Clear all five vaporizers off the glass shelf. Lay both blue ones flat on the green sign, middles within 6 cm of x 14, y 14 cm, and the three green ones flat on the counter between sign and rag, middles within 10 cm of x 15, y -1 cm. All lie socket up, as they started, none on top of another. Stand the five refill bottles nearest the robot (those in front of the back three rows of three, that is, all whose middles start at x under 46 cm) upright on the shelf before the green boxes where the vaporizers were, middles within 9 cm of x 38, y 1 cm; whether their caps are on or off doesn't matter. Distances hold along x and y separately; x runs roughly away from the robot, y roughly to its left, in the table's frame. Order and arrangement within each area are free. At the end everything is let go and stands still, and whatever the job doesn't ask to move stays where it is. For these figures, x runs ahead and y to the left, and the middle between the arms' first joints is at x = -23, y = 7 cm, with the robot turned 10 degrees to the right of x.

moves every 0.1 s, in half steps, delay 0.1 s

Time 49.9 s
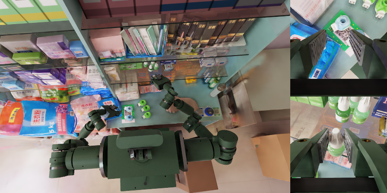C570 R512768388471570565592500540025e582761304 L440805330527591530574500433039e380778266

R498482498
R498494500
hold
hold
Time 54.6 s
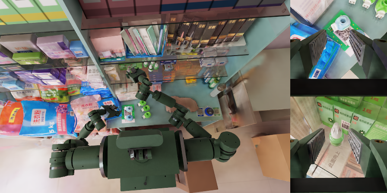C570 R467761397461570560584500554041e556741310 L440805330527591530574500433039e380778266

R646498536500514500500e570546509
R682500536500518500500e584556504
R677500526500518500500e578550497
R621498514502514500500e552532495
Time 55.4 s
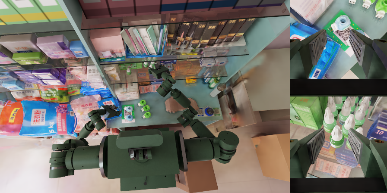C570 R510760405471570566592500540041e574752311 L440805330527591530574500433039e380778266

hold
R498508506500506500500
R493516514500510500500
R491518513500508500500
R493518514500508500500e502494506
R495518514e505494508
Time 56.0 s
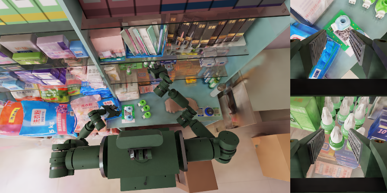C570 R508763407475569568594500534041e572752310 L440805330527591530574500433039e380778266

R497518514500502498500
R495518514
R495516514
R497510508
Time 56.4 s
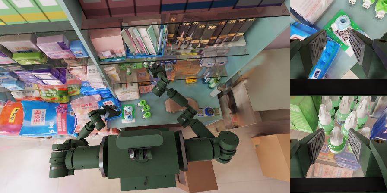C570 R507767410477570568595500532041e573751311 L440805330527591530574500433039e380778266

R500508506
R498510506
R498506504500500500474
R500502500500500500474
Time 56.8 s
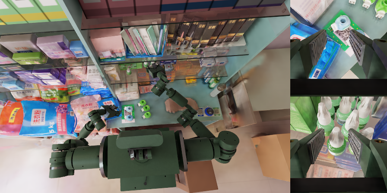C570 R507769412477570568595500532038e573751311 L440805330527591530574500433039e380778266

R500500500500500500482
R500500500500500500492
R500500500500500500492
R500500500500500500492
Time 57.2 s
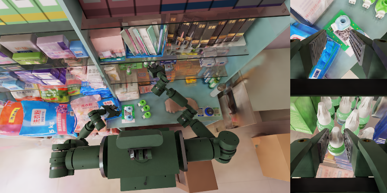C570 R507769412477570568595500532025e573751311 L440805330527591530574500433039e380778266

R500490494
R501482490
R500472474
R501468460
R500482476
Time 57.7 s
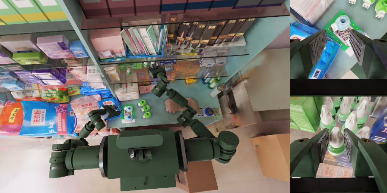C570 R507765407477570568595500532025e572751311 L440805330527591530574500433039e380778266

R498496496
hold
hold
R478502501500496500490e494494504
R424506501500482500490e481478511
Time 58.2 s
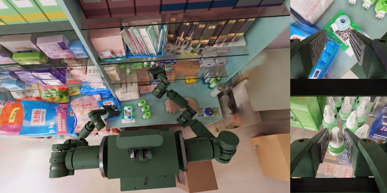C570 R506764406477570568594500533025e571751311 L440805330527591530574500433039e380778266

R374510500500470500490e471462518
R362512497500468500490e465454520
R384510496500472500490e467456516
R428506497500484500490e477470511
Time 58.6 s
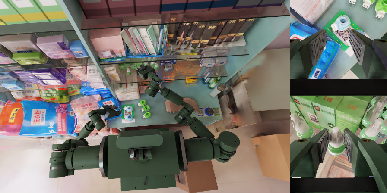C570 R480766405462570561585500552025e566744314 L440805330527591530574500433039e380778266

R476502498e490486503
hold
hold
hold
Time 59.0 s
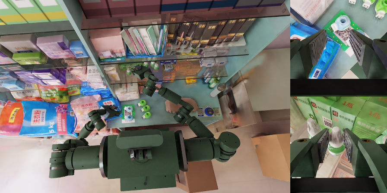C570 R474766405460570559583500556025e564741315 L440805330527591530574500433039e380778266

hold
R500506500
R500514500
R500514500
R500510500
R500504500500500500519
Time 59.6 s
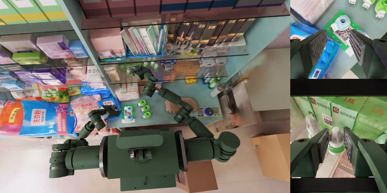C570 R474769405459569559583500556025e564742314 L440805330527591530574500433039e380778266

R500500500500500500519e506494506
R500500500500500500515
R502500502500500500505
hold
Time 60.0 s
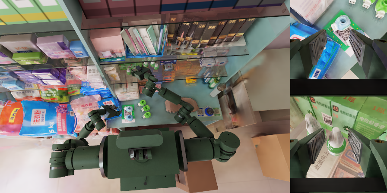C570 R474769405459569559583500556041e565742315 L440805330527591530574500433039e380778266

hold
hold
R509486487
R518470473
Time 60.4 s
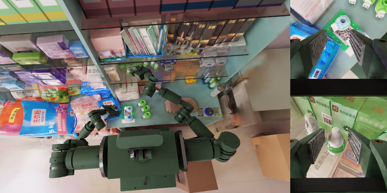C570 R474768404459570559583500556041e565742315 L440805330527591530574500433039e380778266

R522464467
R524462464
R513478479
R502496498
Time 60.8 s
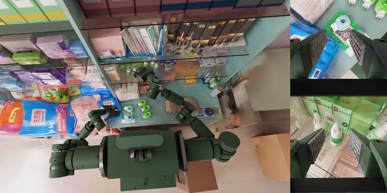C570 R479761398459570559583500556041e568743315 L440805330527591530574500433039e380778266

hold
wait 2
R522500507500502500500e510506501
R576500529502508502500e540528495
R637500547506518506500e571550487
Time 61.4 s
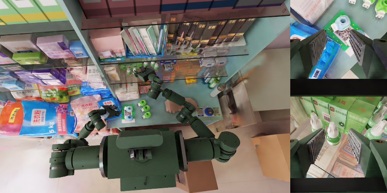C570 R484761399460569560584500555041e571745314 L440805330527591530574500433039e380778266

R675500550510522507500e588560476
R672500537510522503500e580552471
R621500520506516500500e553532480
R546502507e521512491
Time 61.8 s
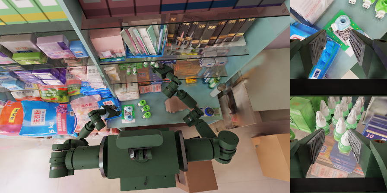C570 R517760408468564570591500542041e586756311 L440805330527591530574500433039e380778266

R506502502
hold
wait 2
R498508506500494500500
R495514512500488500500
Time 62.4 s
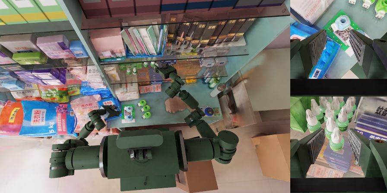C570 R521760409468563571591500541041e589757310 L440805330527591530574500433039e380778266

R499518516500492500500e545486515
R497520516500494500500e551482519
R501520516
R497518516500498500500
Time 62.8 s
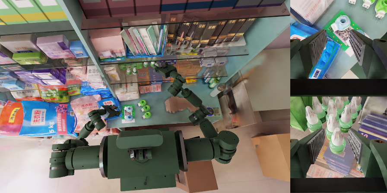C570 R519764412463563568588500547041e596755312 L440805330527591530574500433039e380778266

R493518514e521486511
R493518514e525482514
R499514512
R497510508
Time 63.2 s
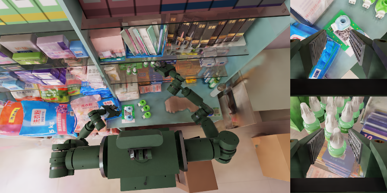C570 R518768415463563568588500548041e599753314 L440805330527591530574500433039e380778266

R498506504500500500474
R500502500500500500474e510494505
R500500500500500500482e510494505
R502500500500500500492
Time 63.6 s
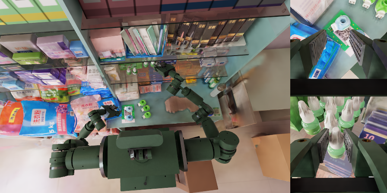C570 R518769416463563568588500548025e600752314 L440805330527591530574500433039e380778266

R500500500500500500491
R500500500500500500491
R501490492
R501482484
R503460452
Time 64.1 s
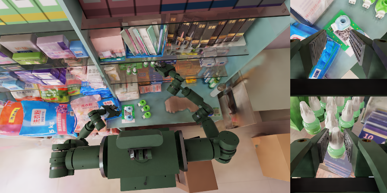C570 R518768415463563568588500548025e600752314 L440805330527591530574500433039e380778266

R505440420
R501448430e508496503
R499464448e504494504
R500482472
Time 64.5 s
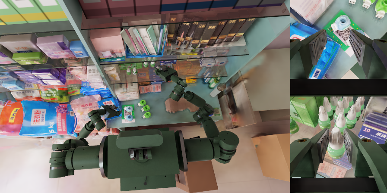C570 R519758401463563568588500548025e601752314 L440805330527591530574500433039e380778266

R500496494
hold
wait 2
R454510495498498500490e474496504
R355530480498494502490e417488511
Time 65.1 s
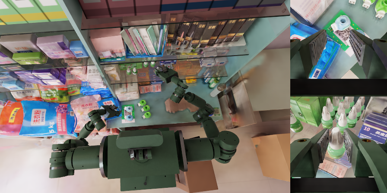C570 R517757398463563568588500548025e599751314 L440805330527591530574500433039e380778266

R292534460500490504490e381482506
R334522459502492502490e402484499
R433506480e460492499
R488502495
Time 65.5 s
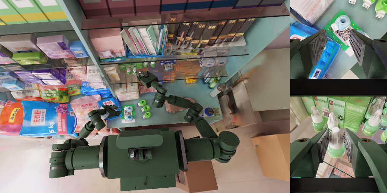C570 R484762392458563566585502552025e581748315 L440805330527591530574500433039e380778266

hold
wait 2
R476506500e482494501
R422518503498498498490e440478498
R388522501500496496490e412468494
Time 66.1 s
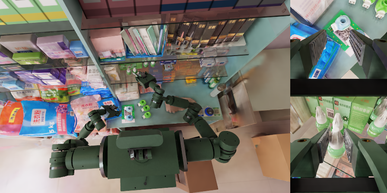C570 R478764392458563566585502553025e577747315 L440805330527591530574500433039e380778266

R410514498e428474491
R464504498e470488496
R494500500
hold
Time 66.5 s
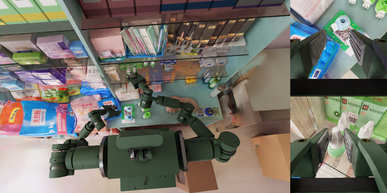C570 R464766392458563565584500554025e566743314 L440805330527591530574500433039e380778266

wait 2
R500508500
R500514500
R500512500
R500510500e491514485
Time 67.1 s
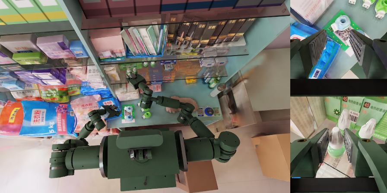C570 R464768392458563565584500554025e566744314 L440805330527591530574500433039e380778266

R502506500500500500518e491512485
R500502496498500500518
R500500500500500498515
R498500500500500500506
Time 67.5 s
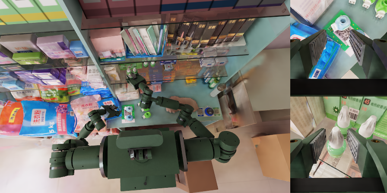C570 R464769392458563565584500554039e565745312 L440805330527591530574500433039e380778266

hold
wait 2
R509486487
R518470473
R520464467
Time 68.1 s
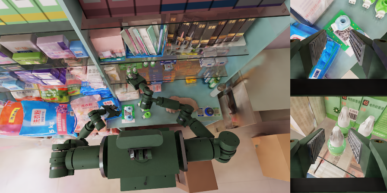C570 R466766390458564565584500554041e566746312 L440805330527591530574500433039e380778266

R522462463
R511478479e495512490
R500496496e493510489
hold
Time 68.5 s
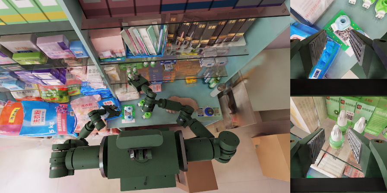C570 R469761384458563565584500554041e567747311 L440805330527591530574500433039e380778266

hold
hold
R547502543502504502500e530512504
R661504635506516506500e596538506
R762500686512526507500e640548499
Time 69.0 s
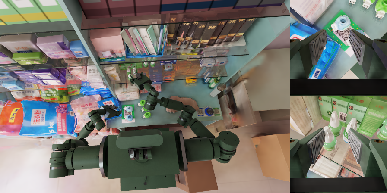C570 R479761393459562567586501551041e571749311 L440805330527591530574500433039e380778266

R671500608508518503500e586528496
R609498555506512500500e550514495
R566494534504506500500e532508496
R521502509
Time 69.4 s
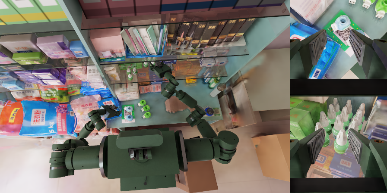C570 R513760415466556575591500541041e589755311 L440805330527591530574500433039e380778266

hold
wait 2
R496508506
R493516512
R493518514
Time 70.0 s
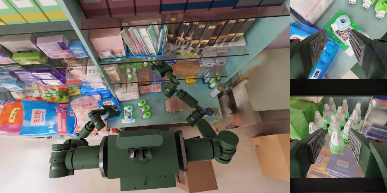C570 R514761417466556575591500540041e590755311 L440805330527591530574500433039e380778266

R493518514
R495520514
R495520514e508494507
R493518514e508492507
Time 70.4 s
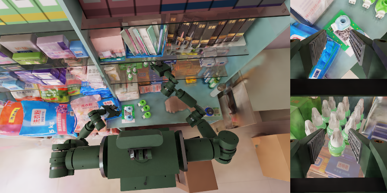C570 R512765420466556575591500541041e589755311 L440805330527591530574500433039e380778266

R495516516
R497514512
R497510508
R498506504500500500475
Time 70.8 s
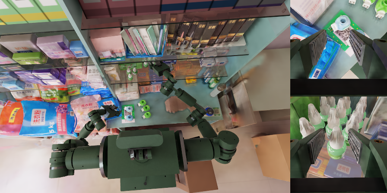C570 R511769423466556575591500540041e590754312 L440805330527591530574500433039e380778266

R500502500500500500475
R500500500500500500482
R500500500500500500491
R500500500500500500491
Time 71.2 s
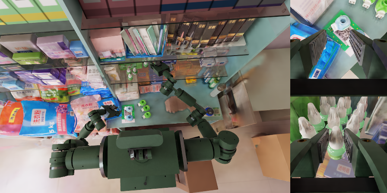C570 R511769423466556575591500541025e590755312 L440805330527591530574500433039e380778266

R500500500500500500491
R501490492
R501482486
R503460452
R505440420
R501450430
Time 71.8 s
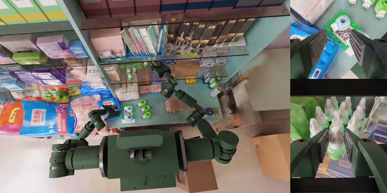C570 R511762415467557575591500540025e590755311 L440805330527591530574500433039e380778266

R498462446
R500482472
R500496494
hold
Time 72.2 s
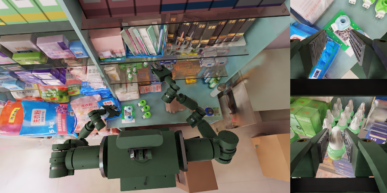C570 R512756405466556575591500541025e589756310 L440805330527591530574500433039e380778266

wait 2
R425522481500488500490e470504492
R290562432500466500490e417508476
R275564411500464500490e412506472
R399528451500484500490e457502485
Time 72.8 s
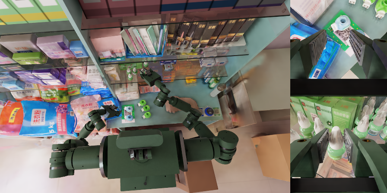C570 R484764397455556570584500554025e581757308 L440805330527591530574500433039e380778266

R485504491
hold
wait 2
R500508500
R500514500
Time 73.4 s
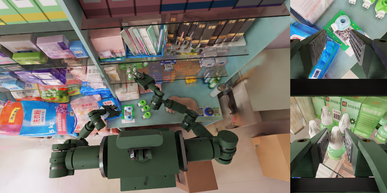C570 R477766393452556568582500558025e576757306 L440805330527591530574500433039e380778266

R500512500
R500510500
R500506500500500500518
R500502500500500500518
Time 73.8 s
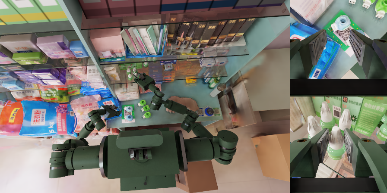C570 R477768393452556568582500558026e577758305 L440805330527591530574500433039e380778266

R500500500500500500515
R500500500500500500505
hold
hold
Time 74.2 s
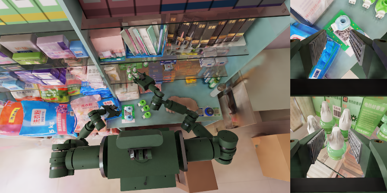C570 R477768393452556568582500558041e577758305 L440805330527591530574500433039e380778266

hold
R504488494
R509478489
R513464481
R518452475
R513458479
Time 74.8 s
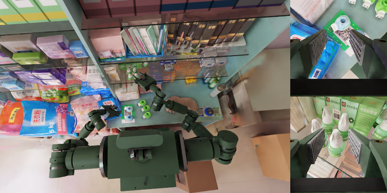C570 R479763389452556568582500558041e577758306 L440805330527591530574500433039e380778266

R509466483
R505482492
R498494498
R500500500
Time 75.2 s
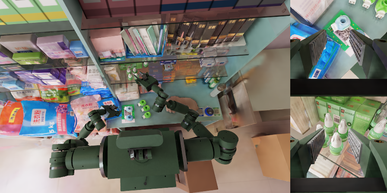C570 R481757387452556568582500558041e577757307 L440805330527591530574500433039e380778266

R500500500
R509498519500504500500e496496502
R536498569500518500500e488492505
R565502611500532502500e482488505
R578512619500534502500e480490505
